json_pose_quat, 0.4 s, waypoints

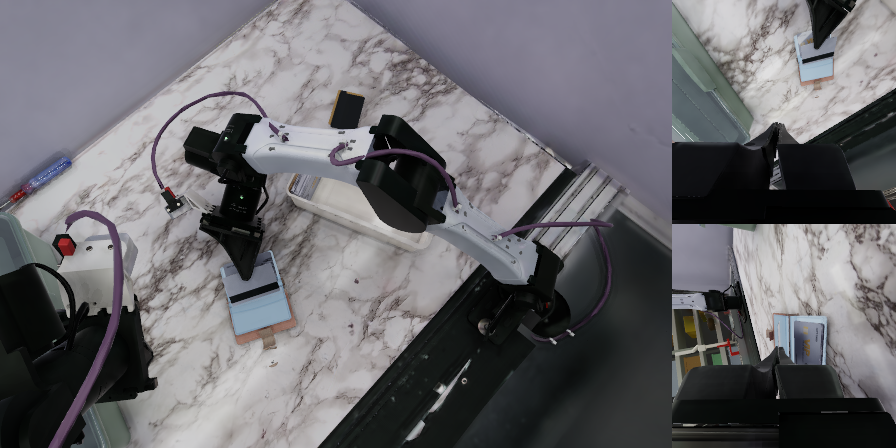R 364 7 56, -35 82 -46, 47 -27 -84, 0. L 320 152 243, 32 -26 -91, -64 -77 -1, 0. Camera 149 3 752, 21 -22 -95, -72 -69 0
{"right": {"position": [0.364, 0.007, 0.056], "rotation": [0.521, -0.797, -0.306, 0.018], "gripper": 0.000}, "left": {"position": [0.320, 0.152, 0.243], "rotation": [0.070, 0.918, -0.334, 0.201], "gripper": 0.000}}

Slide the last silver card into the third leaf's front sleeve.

{"right": {"position": [0.360, 0.010, 0.048], "rotation": [0.546, -0.784, -0.293, 0.033]}, "left": {"rotation": [0.071, 0.918, -0.335, 0.202]}}
